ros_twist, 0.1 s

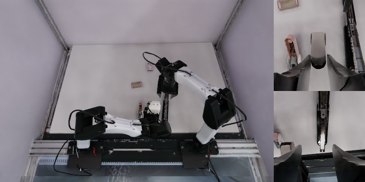R 263 -141 133, 17 -2 -98, -12 -99 0, 51. L 186 -55 90, 93 -9 -35, -11 -99 -4, 26. Camera -167 -6 957, 49 3 -87, 0 -100 -3

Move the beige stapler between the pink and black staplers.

right_twist: {linear: {x: -0.040, y: 0.052, z: -0.013}, angular: {x: 0.00, y: 0.08, z: -0.02}}
right_gripper: {position: 0.050}
left_twist: {linear: {x: -0.023, y: -0.029, z: -0.124}, angular: {x: -0.04, y: -0.01, z: -0.05}}
left_gripper: {position: 0.000}
